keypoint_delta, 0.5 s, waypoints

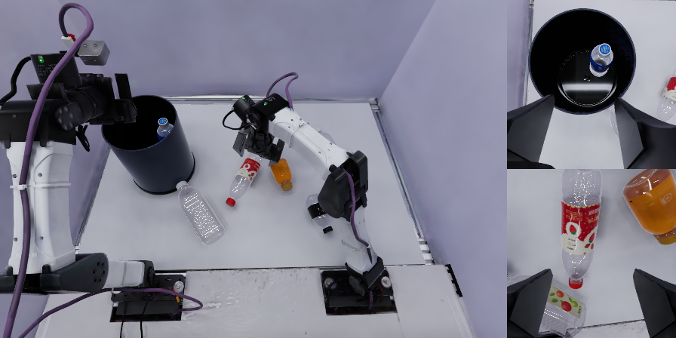R 15 698 472, 1 95 31, 94 9 -32, 87. L -316 459 444, -2 56 83, 100 0 2, 65. Camera 856, 1 85 52, 100 -1 0

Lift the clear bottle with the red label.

R428542467535508511526489486 L497507502497511495488512486
